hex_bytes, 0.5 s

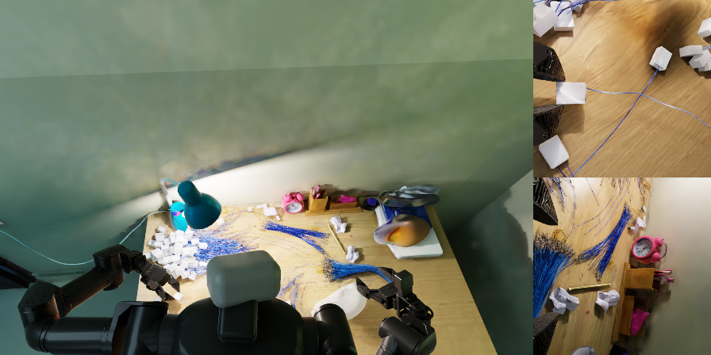R 401 1167 371, -33 58 74, 92 2 39, 92. L -331 1343 328, 43 86 -27, -50 -1 -86, 24. Camera 1388, 2 83 56, 100 -3 0

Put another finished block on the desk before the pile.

8008008008008008000007FF83882E5C07F9BD8FFF
